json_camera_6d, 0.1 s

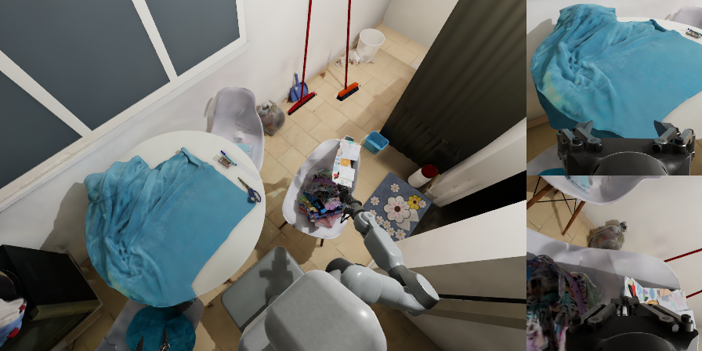R 428 53 1402, -16 -54 82, 24 -83 -50, 9. L -435 631 981, -20 -48 85, 96 -27 7, 89. Camera 1335, 0 -41 -91
{"right": {"position": [0.428, 0.053, 1.402], "rotation": [-0.958, -0.112, -0.264, 0.236, -0.834, -0.500], "gripper": 0.009}, "left": {"position": [-0.435, 0.631, 0.981], "rotation": [-0.193, -0.832, -0.519, 0.960, -0.269, 0.075], "gripper": 0.089}}

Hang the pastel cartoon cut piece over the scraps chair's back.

{"right": {"position": [0.431, 0.060, 1.439], "rotation": [-0.952, -0.133, -0.275, 0.251, -0.854, -0.456], "gripper": 0.000}, "left": {"position": [-0.435, 0.631, 0.981], "rotation": [-0.193, -0.832, -0.519, 0.960, -0.269, 0.075], "gripper": 0.089}}
